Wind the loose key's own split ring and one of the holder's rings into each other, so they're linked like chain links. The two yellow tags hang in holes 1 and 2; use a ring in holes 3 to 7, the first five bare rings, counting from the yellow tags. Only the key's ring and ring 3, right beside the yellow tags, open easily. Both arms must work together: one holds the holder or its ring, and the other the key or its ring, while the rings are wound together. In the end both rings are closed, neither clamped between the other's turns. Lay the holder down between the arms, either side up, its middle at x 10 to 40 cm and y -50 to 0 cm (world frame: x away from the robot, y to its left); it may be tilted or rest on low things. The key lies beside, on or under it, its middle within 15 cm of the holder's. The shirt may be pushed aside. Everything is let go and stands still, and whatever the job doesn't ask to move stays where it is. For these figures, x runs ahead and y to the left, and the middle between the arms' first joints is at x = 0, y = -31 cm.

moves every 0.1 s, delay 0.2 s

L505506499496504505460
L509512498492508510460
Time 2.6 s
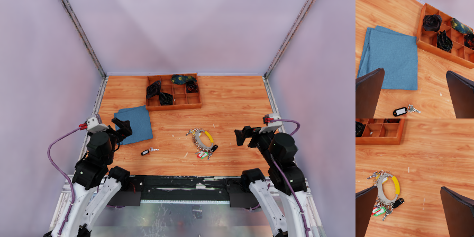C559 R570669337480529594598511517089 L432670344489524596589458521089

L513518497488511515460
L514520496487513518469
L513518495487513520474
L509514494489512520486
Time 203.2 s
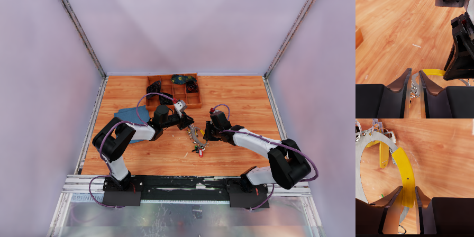C559 R536726355467581548594530514018 L518705370591521537541477412012

R503502499 L475542489468500553500
R502501499 L473543487467500554500
R501501498 L471547485466500556500
R500501498 L468554483464501559500
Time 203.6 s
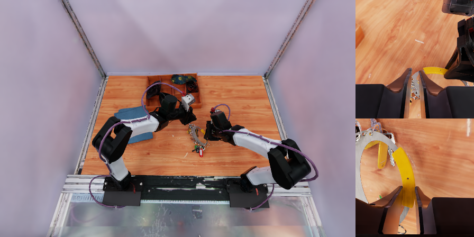C559 R537726355469581549595528514018 L522702373586539534544478413012

L465556480463501560500
L462553478463502561500
L460548476464502561500
L458545474464502561500
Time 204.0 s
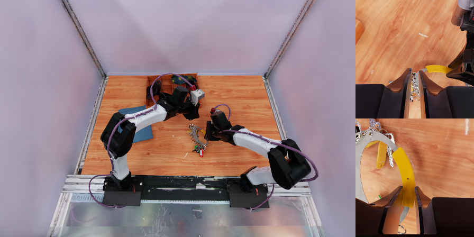C559 R537727355470582549595528513018 L526704376576559528549478415012

L455543471464503561500
L451541468467502555500
L447538466470502549500
R499499501 L444535464473502543500
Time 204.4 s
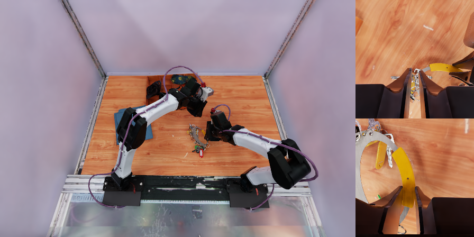C559 R537727355470582548595527513018 L529706379561577520553480417012

R499499501 L442531463476502537500
R499499501 L442527464479501531500
R499499501 L444523467481501526500
L450519472484500523500
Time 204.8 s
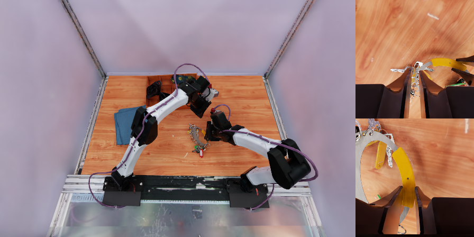C559 R537727355470582548595527513018 L529710378546588511555482419012

L454517475485500521500
L456516477486500520500
L459516477486500519500
L462514476486501517500
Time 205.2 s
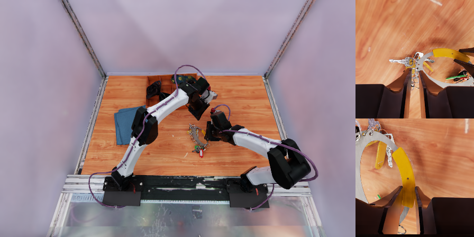C559 R537727355470582548595527513018 L526712376540591508556483419012

L466510476487500515500
L470505477488500512500
L476502479490500510500
L481500480491500508500
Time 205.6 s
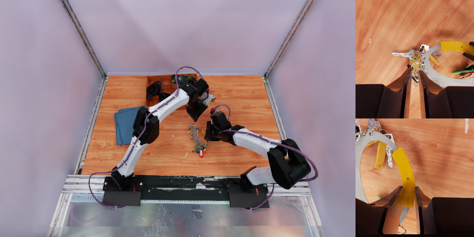C559 R537727355470582548595527513018 L522715375533594505557484419012

L485500482493500506500
L488500485494500505500
L491499488495500504500
L493499491496500503500
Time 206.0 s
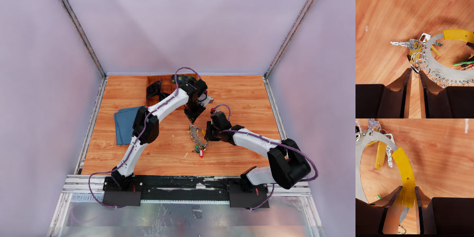C559 R537727355470582548595527513018 L518716373529596500558483420012

L497499494
L500499498
L502498500
L503498501
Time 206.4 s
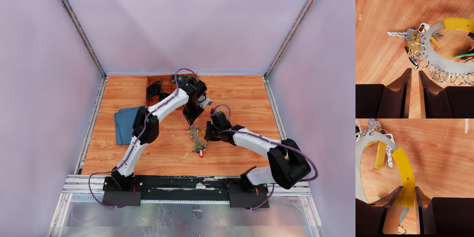C559 R537727355470582548595527513018 L516716370525597496558482421012

L503498501
L503498501
L503498501
L502499501
L502499501
hold
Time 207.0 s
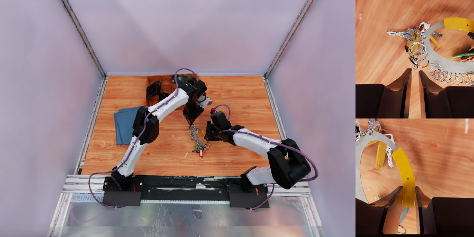C559 R537727355470582548595527513018 L516716370525597497558482421012

L501500500501502498500
L500501498501505498500
L499503497501507497500
L498502497501509497500
